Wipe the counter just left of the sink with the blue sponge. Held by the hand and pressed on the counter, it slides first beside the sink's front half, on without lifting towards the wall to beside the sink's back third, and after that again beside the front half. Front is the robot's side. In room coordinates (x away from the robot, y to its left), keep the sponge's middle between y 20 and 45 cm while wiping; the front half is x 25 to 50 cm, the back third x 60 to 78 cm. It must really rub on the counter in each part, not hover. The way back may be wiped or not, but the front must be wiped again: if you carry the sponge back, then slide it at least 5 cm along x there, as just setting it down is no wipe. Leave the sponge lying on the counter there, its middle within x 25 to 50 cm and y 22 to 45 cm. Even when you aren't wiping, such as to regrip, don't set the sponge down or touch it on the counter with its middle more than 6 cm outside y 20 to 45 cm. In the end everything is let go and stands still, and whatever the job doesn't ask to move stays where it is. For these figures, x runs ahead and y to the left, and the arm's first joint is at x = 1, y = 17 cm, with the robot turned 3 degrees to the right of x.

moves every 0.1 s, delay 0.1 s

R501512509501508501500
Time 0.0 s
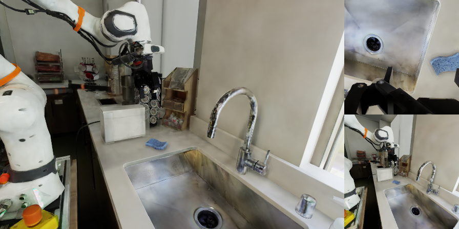C519 R477547421516598493437516576088e368463359

R503524518502515501500
R505535526503522502500
R507541532504525502500
R509543533504526503500
R510543532504527503500
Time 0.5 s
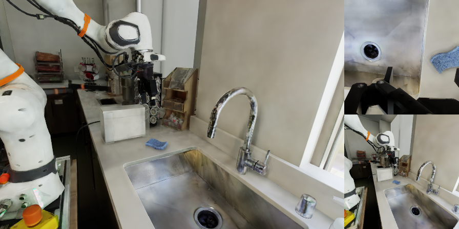C519 R477558428513599492456513589088e375461364

R510542533504527503500
R511540534504528503500
R511539535504528503500
R512538536505528503500
R512539536505528503500
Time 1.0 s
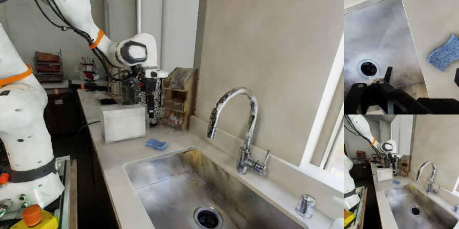C519 R478572437508599493484509598088e386459373

R512540536505528503500
R511540536505527503500
R511540537504527503500
R511538535504526503500
R511534532504523502500
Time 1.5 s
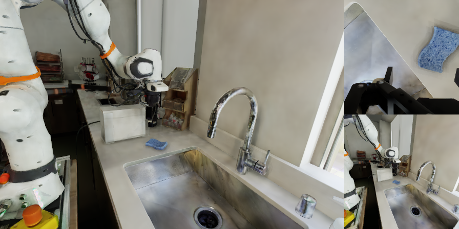C519 R480588449503600496520503598088e402460382

R511529527503520502500
R510519519502514501500
R509515516501511500500
R509512514501510500500
R507511513501509499500
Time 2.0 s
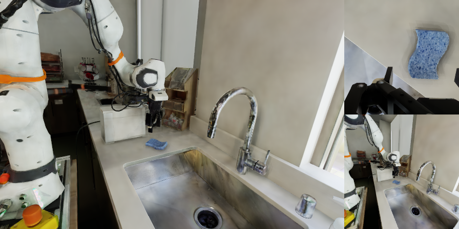C519 R481596456500600499538501592088e412463387

R507511513501508499500
R506510512501507499500
R505509512501506500500
R505509512501506500500
R505509512501506500500
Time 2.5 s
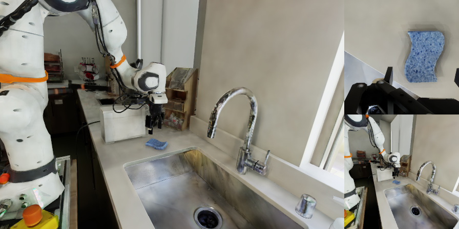C519 R482599458499600500545500589088e415464388

R505507511500505499500
R505505509500503499500
R505502507
R505501506
R505500505
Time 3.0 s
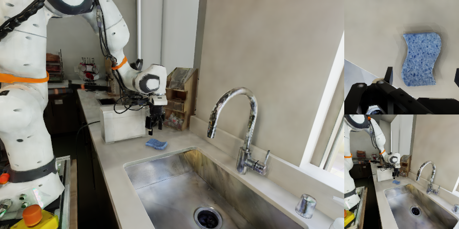C519 R482601459499600500548500588088e417465389

R504500505
R503501504
R502501503
R501501501
hold
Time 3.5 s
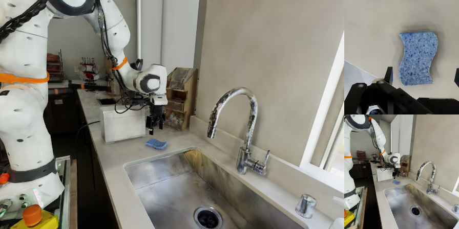C519 R483601461500600500549500587088e418466390

hold
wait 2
R501512498
R502523498
R502530497
R502532496
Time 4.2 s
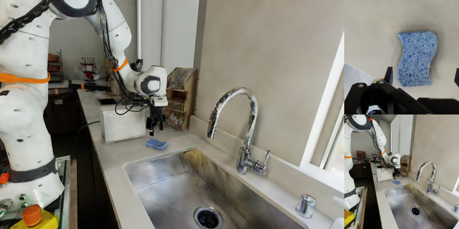C519 R484604461500600500549500587088e420467391

R501528496
R501519496
R500514497
R500510498
R500510498
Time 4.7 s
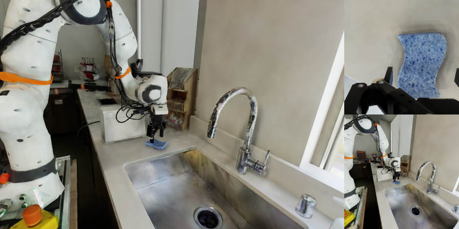C519 R484613460499600500549500587088e426470393

R500510498
R500511498
R500511498
R500509498
R501505498
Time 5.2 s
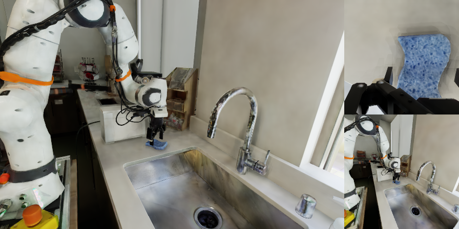C519 R484616460499600500549500587088e427471394

R501502498
R501500498
hold
R501500498500501500460
R501500499500501500460
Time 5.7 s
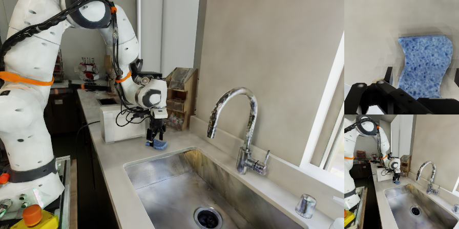C519 R484617460499600500549500587086e428472395

R501500499500501500460
R500500500500500500460
R499500500500500500460
R499500500500500500460
R499500500500500500460
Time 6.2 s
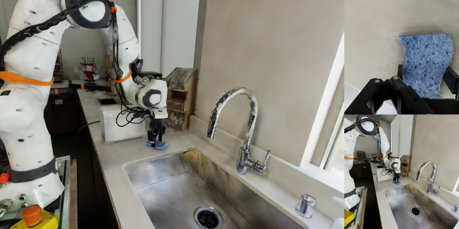C519 R484617460500600500549500587061e428472395

R499500500500500500460
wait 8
R500505499
R500511499
R491513494500494500490
R482514489500488500490
R469514482500484501490
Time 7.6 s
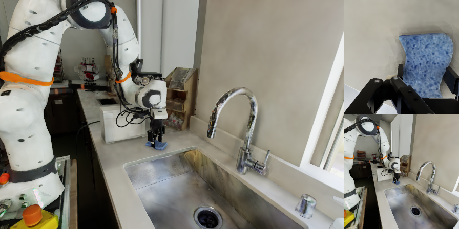C519 R484618460501600501547498588061e427471395

R457513474499482502490
R450513469498483503490
R442514464497483504490
R439513460497483504490
R441513460496484504490
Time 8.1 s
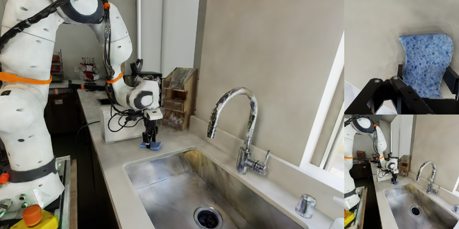C519 R476618457503600503532496595061e423469393

R445513460496483504490
R449513462496481504490
R460513468497479504490
R470512473497479504490
R488512484497485505490
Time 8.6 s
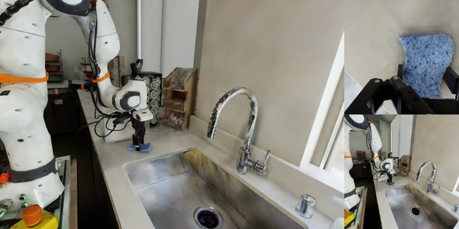C519 R463618450504600503511497599061e415465390

R503512493497491505490
R518512503497495505490
R531512510497497505490
R542513517498497504490
R535514514499497504490
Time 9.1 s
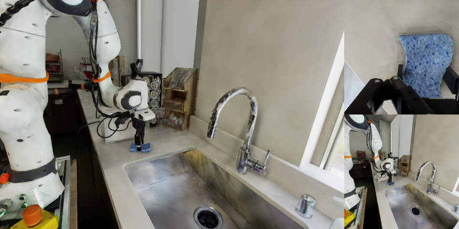C519 R465617450503600501502499600061e417465390

R537516516499497504490
R539516517499497504490
R544516521498497503490
R536516516498497503490
R537517518499497503490
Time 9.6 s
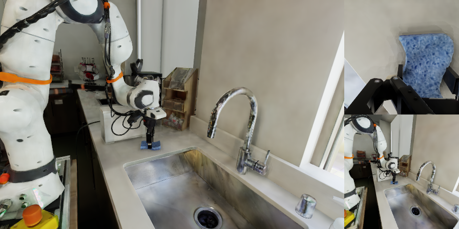C519 R478617457502600501502499600061e424469393

R539517519499497503490
R545516522499497503490
R536517517499497503490
R537518519499497503490
R539518520498497503490
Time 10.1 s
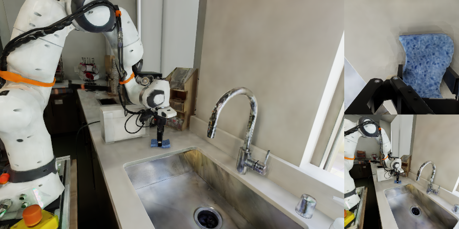C519 R490618464502600502503498600061e432475396

R545517524498497502490
R536517519499497502490
R538518520499497502490
R540519520499497502490
R546517523499497502490
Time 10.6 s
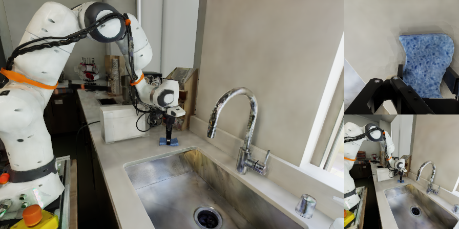C519 R502618471501600501503499600061e438481399

R537518518499497502490
R538519519499497502490
R540519521499497503490
R546518524499497502490
R538518520499497502490
